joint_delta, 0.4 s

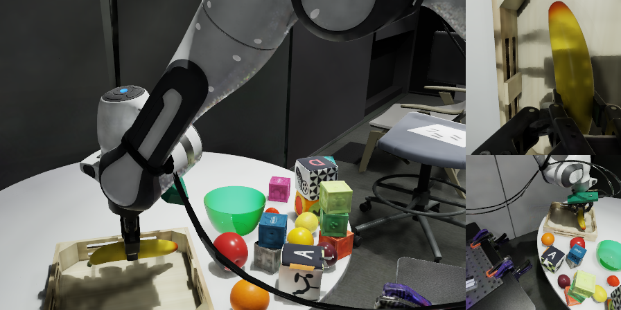R joints 7 48 -16 -99 5 155 -42, 696 -125 74, 15 -18 -97, -57 79 -24, 33. Camera 234 547 570, 32 -88 -35, -94 -34 0

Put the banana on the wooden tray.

R503540494542497487514467
